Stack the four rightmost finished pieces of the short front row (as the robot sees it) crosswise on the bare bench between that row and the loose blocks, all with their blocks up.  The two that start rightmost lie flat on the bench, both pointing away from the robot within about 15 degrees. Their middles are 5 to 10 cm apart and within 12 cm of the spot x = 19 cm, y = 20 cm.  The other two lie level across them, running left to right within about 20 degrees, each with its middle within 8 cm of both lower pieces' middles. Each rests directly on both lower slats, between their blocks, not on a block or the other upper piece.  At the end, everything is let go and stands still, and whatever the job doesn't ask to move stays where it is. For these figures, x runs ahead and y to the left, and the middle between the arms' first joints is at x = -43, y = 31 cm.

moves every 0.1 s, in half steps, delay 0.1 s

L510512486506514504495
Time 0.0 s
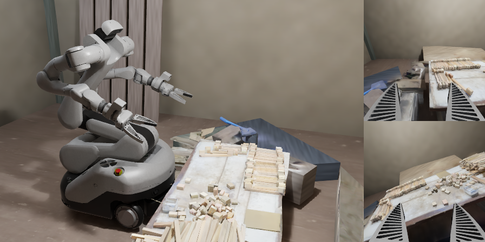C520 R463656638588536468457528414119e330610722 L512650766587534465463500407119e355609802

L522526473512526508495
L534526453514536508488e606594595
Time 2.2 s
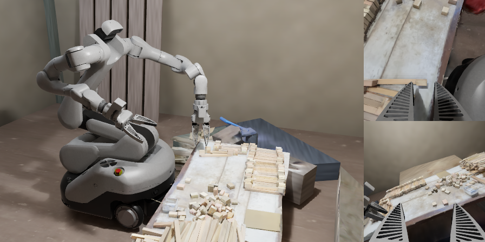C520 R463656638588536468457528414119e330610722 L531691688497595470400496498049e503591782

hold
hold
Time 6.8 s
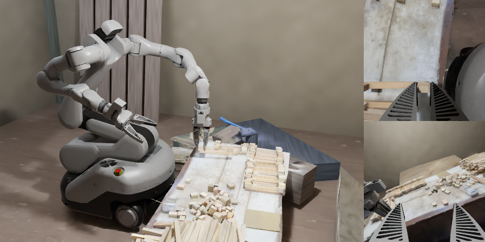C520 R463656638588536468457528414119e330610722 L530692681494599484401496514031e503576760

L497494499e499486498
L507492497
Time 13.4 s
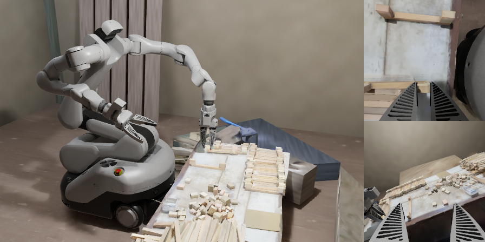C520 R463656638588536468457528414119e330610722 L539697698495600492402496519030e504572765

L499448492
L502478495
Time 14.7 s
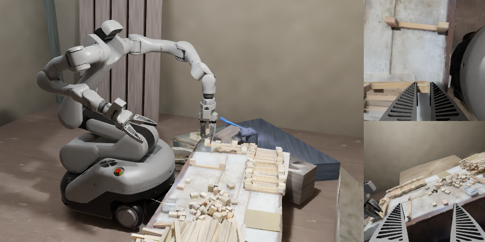C520 R463656638588536468457528414119e330610722 L539691696495600491402497519030e504568765

L444510425500510500490
L437524419500512500490
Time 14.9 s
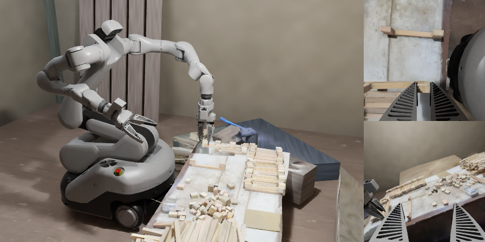C520 R463656638588536468457528414119e330610722 L535690690495599491403497522030e503569761

L438542421501512502490
L445554427500512500490
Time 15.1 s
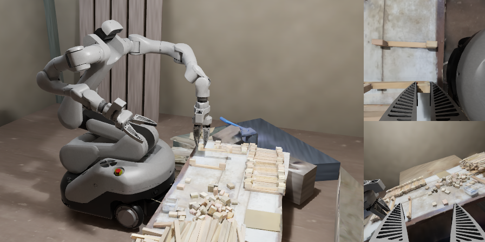C520 R463656638588536468457528414119e330610722 L527694680494599492404496526030e500572753

L467552459500508500490
L487544488
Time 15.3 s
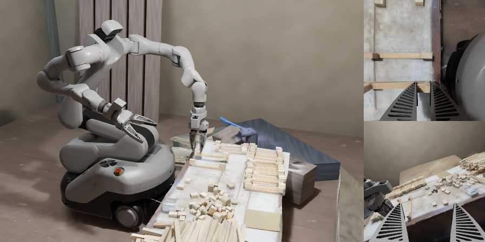C520 R463656638588536468457528414119e330610722 L523698674493599492405496530030e498575748

L503530501
L503522501
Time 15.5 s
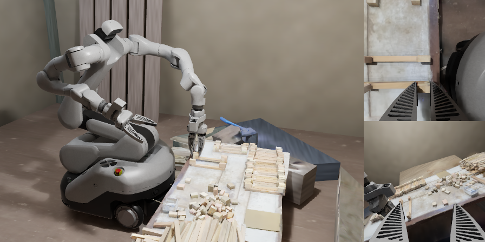C520 R463656638588536468457528414119e330610722 L522701674493599492405495529030e498576747

L504514500501500497520
L505510502501500497520
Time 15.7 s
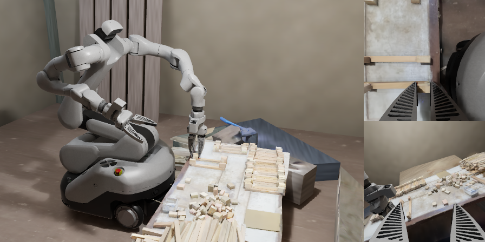C520 R463656638588536468457528414119e330610722 L522702674493599492405495529034e497577746

L505506502501500497515
L506506504
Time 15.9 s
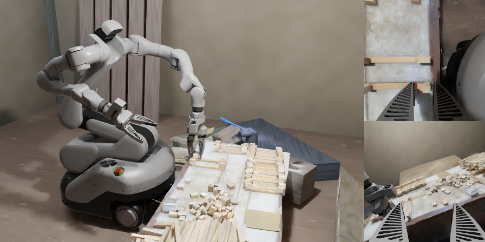C520 R463656638588536468457528414119e330610722 L522702674493599492405496529047e497577746

L506506504
L506506504
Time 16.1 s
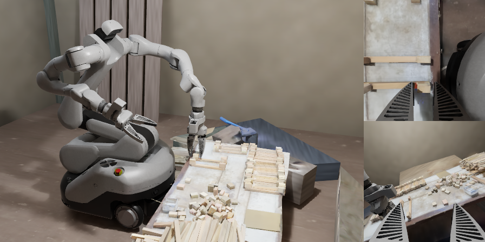C520 R463656638588536468457528414119e330610722 L523702674493599492405496529048e497577746

L503504503
hold
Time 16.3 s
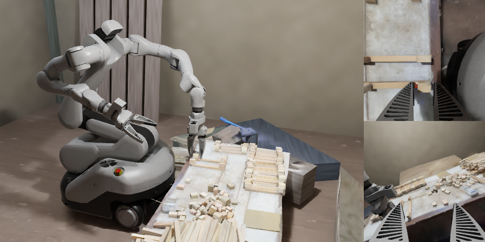C520 R463656638588536468457528414119e330610722 L523703674494599492404496529048e497577746

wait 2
L500476500
L500452500
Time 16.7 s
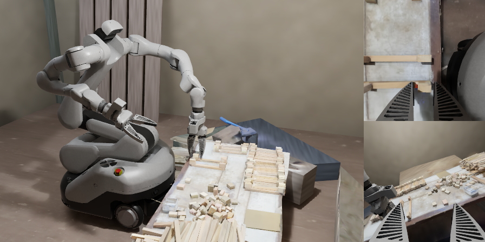C520 R463656638588536468457528414119e330610722 L523702674494600492404497529048e497577746

L522434519503500501500
L546430538506498500500
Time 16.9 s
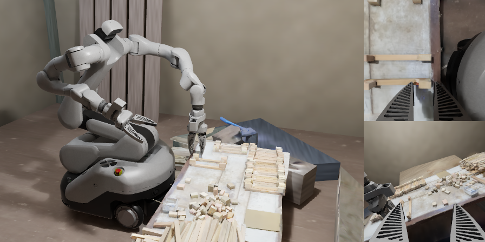C520 R463656638588536468457528414119e330610722 L524698675494600493404496529048e498574747

L573448558509494496500
L584468564511494496500
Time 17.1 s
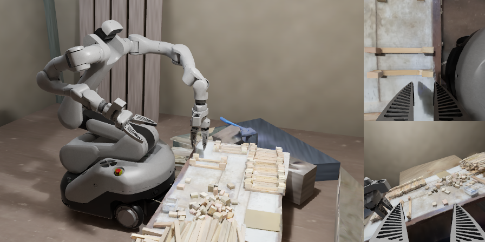C520 R463656638588536468457528414119e330610722 L531691682495600497404496528048e499569749

L588486569513494495500
L587492566513494495500
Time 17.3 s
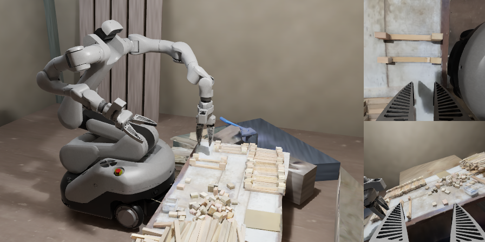C520 R463656638588536468457528414119e330610722 L537691688496600501403496526048e498568748

L575496557509496496500
L565496548507496497500
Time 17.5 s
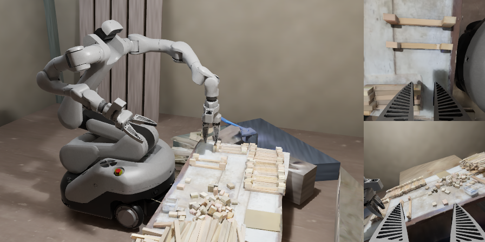C520 R463656638588536468457528414119e330610722 L546691695498600506403496523048e498568747

L535496525
L510496505
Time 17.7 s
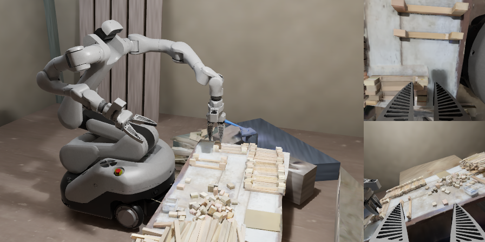C520 R463656638588536468457528414119e330610722 L552690700499600508402497522048e497568746

L495500498
L496500500
